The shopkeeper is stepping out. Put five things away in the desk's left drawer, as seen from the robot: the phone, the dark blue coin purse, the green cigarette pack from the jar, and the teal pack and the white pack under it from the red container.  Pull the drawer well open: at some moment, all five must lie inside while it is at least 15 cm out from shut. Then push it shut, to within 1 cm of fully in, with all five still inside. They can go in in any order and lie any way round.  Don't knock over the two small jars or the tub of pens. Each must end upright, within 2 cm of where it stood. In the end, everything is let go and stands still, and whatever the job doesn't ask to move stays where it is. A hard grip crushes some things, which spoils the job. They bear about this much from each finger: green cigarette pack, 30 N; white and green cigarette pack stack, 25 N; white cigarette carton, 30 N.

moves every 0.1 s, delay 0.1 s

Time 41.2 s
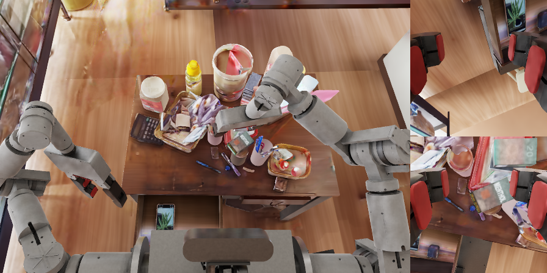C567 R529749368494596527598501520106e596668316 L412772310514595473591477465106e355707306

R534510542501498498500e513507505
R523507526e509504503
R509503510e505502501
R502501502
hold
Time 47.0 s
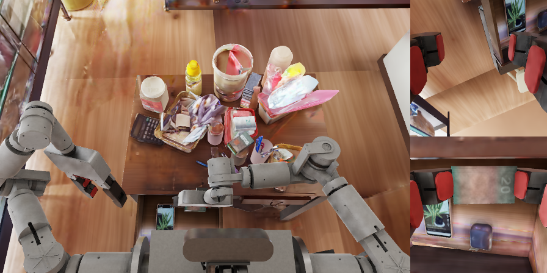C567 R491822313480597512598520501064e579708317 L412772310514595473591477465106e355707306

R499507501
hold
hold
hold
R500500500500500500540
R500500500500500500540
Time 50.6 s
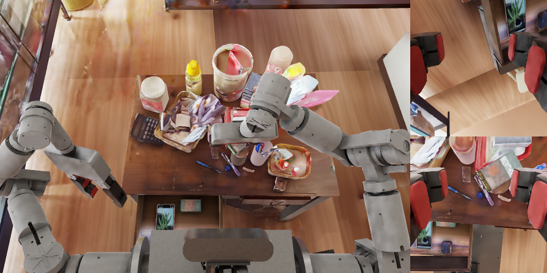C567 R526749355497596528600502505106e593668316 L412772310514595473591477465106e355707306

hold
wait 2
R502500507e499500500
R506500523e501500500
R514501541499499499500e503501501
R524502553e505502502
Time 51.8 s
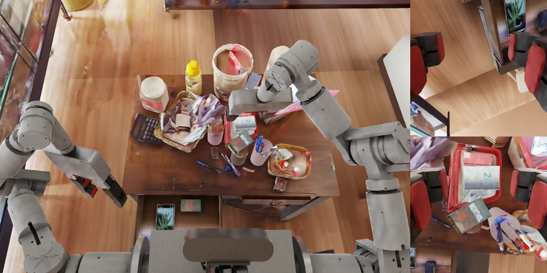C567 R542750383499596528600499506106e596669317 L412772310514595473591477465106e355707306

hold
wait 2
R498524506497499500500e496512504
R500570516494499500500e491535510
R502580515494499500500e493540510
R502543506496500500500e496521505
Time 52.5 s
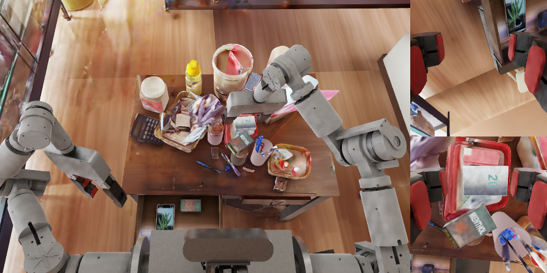C567 R542768387498597523600500508106e594676319 L412772310514595473591477465106e355707306

R501510500
hold
hold
hold
R500500500500500500460
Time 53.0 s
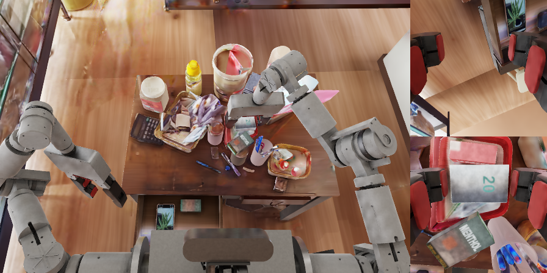C567 R543775388499598520600500507106e593681320 L412772310514595473591477465106e355707306

R500500500500500500460
R498499499500500501460
R500498499500500500460
R501499500500500500460
R500500500500500500460
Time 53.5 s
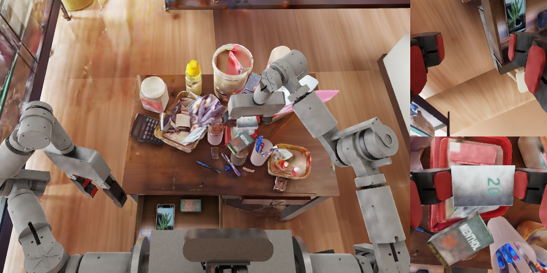C567 R543774388499598521600500508063e594681320 L412772310514595473591477465106e355707306

R500501500500500500460
R501478499503500500490
R500455497506500500490
R495451486506500500490
R490457475505500500490
R486465466503500501490
R484470462502500501490
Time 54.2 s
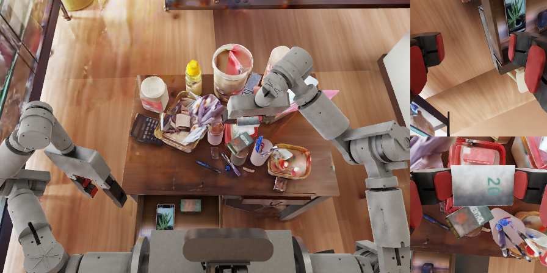C567 R540754381499596529600499507063e598671318 L412772310514595473591477465106e355707306

R484471461503500501490
R483471461503500501490
R483471460503500500490
R483471459503500500490
R490484477
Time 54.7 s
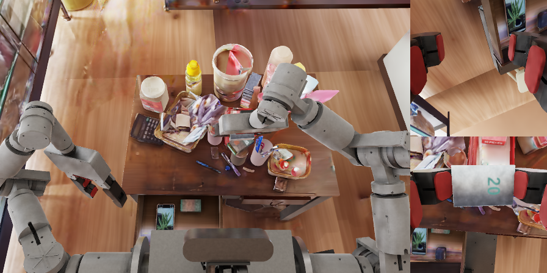C567 R532740362497594533600500507063e597663314 L412772310514595473591477465106e355707306

R497496494
hold
hold
hold
R496508498499501501490e499504502
R485531491497501502490e495517507
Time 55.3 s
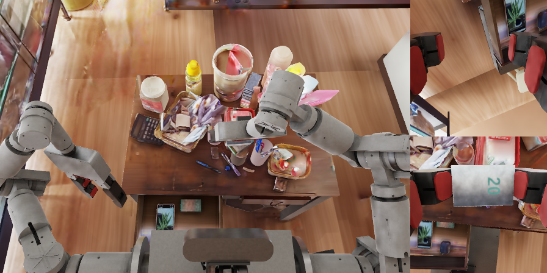C567 R528735355496594534600501508063e594660312 L412772310514595473591477465106e355707306

R470561478494501503490e488533513
R458583459491501504490e482546514
R450593437488501506490e480555512
R447593416485501507490e479559508
R451582402483500508490e480558502
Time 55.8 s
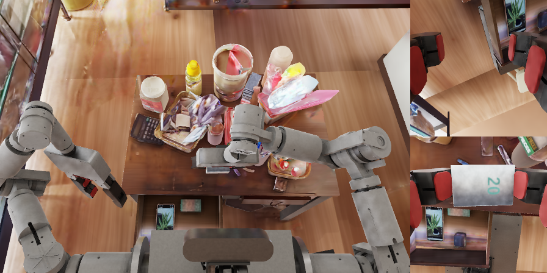C567 R509773335489597520599510503063e587681318 L412772310514595473591477465106e355707306

R458562401484500508490e485551498
R469543412486500506490e487540496
R482523443491500504490e492524496
R493508477497500502490e497509498
R498502496
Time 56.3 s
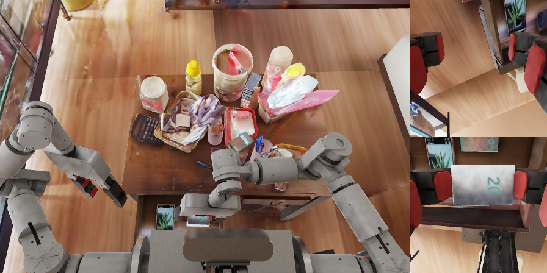C567 R494798295480598497598520499063e580702318 L412772310514595473591477465106e355707306

hold
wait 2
R496518502e499510499
R490558507500501500490e497531495
R490586509502501500490e497545491
R495573505503499500490e497537491
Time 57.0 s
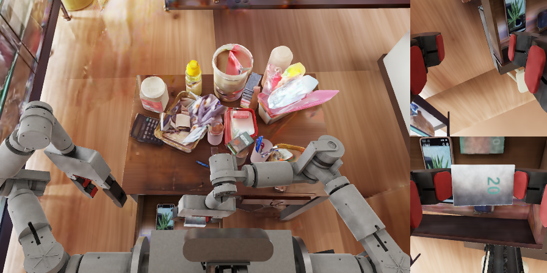C567 R490813297479598499598521498063e580709317 L412772310514595473591477465106e355707306

R498532500e498517495
R499506500
hold
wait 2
R499500500500500500540
R500500500500500500540
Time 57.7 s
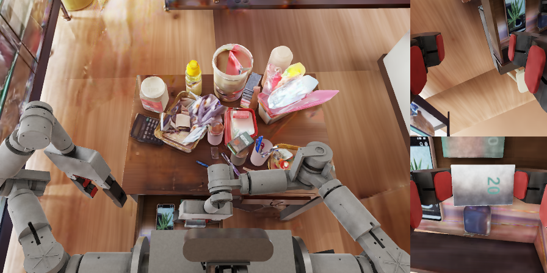C567 R490827298480598500598520500063e580718315 L412772310514595473591477465106e355707306

R500500500500500500540
R500500500500500500510
R500500500500500500523e500509497
Re500510497
R501477499
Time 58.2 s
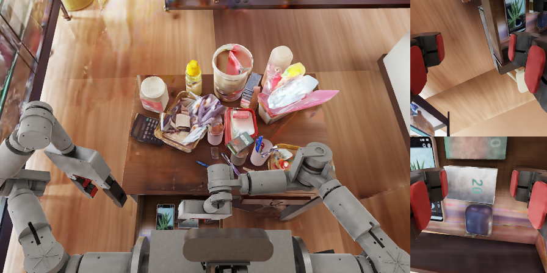C567 R490827298479598501598521500106e579718314 L412772310514595473591477465106e355707306

R501454500
R501446503500501500500
R504447504
R510452514500506499500
R516456524500511498500
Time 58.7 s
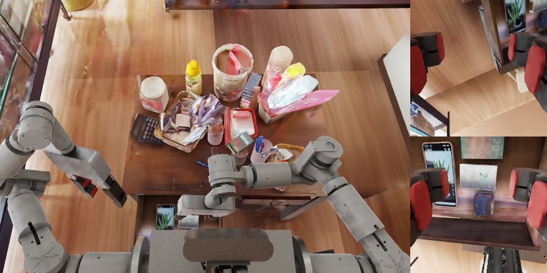C567 R491804299480598500598520498106e579707317 L412772310514595473591477465106e355707306

R522464533501514498500
R525469537501515498500
R527471538501516498500
R527471539501517498500
R526472538500516498500
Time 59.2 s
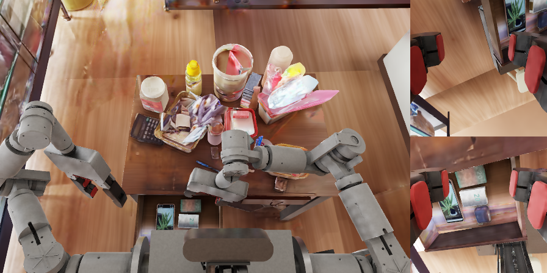C567 R503787316484599507595517472106e585696320 L412772310514595473591477465106e355707306

R526471539500516498500
R527471539501517498500
R528471539501517498500
R527472538500516498500
R527473537500516497500
